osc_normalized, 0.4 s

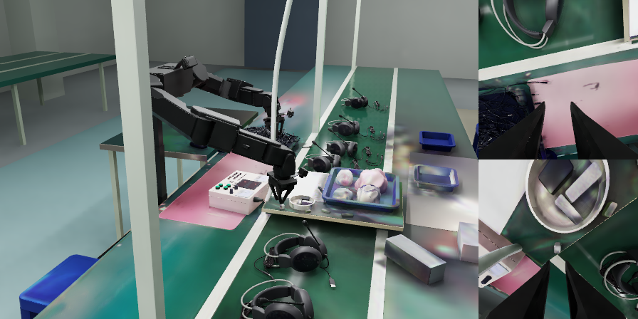R 561 -246 106, -8 6 -99, 75 -66 -10, 24. L 380 353 158, 26 -5 -96, -17 -99 0, 40. Camera 954 -1725 812, -33 88 -34, 94 35 0

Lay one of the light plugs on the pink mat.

[0.004, 0.002, 0.001, 0.000, 0.000, 0.000, 0.49, 0.000, 0.000, 0.000, 0.000, 0.000, 0.000, 0.21]
